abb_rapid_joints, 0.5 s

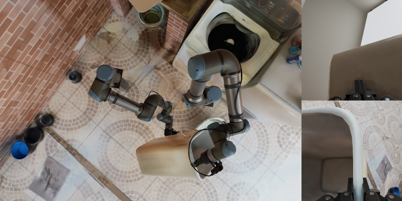R joints 116 -67 -130 -46 56 -18, -485 -317 1045, -60 32 -73, -38 69 62, 14. L joints -194 -205 -39 -57 -28 8, -534 -204 449, -91 -5 41, 38 -44 81, 0. Camera -168 33 2199, 3 0 -100, 19 -98 0
T_ROB_R: MoveAbsJ [116.4,-67.4,-130.1,-45.9,56.4,-18.3], vmax, fine, tool0;
T_ROB_R: g_MoveTo 14.4;
T_ROB_L: MoveAbsJ [-194.3,-204.7,-39.5,-57.0,-28.1,8.0], vmax, fine, tool0;
T_ROB_L: g_MoveTo 0.2;

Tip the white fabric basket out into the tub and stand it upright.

T_ROB_R: MoveAbsJ [81.1,-83.1,-122.2,-36.7,93.8,-52.9], vmax, fine, tool0;
T_ROB_R: g_MoveTo 0.1;
T_ROB_L: MoveAbsJ [-183.0,-206.0,-39.2,-60.9,-16.7,8.3], vmax, fine, tool0;
T_ROB_L: g_MoveTo 0.3;
